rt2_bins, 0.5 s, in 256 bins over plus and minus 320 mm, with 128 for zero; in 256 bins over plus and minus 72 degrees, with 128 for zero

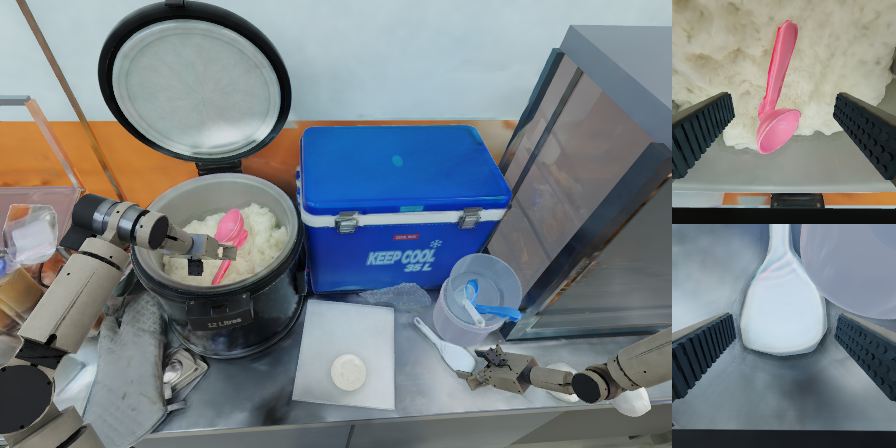R 408 -233 21, 48 36 -80, 60 -80 0, 75. L 597 394 274, 50 -4 -87, 9 100 1, 76. Camera 52 180 988, 66 -8 -75, -8 -100 4

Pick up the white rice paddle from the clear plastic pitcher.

0 129 129 126 128 128 128 0 128 128 128 128 128 128 1
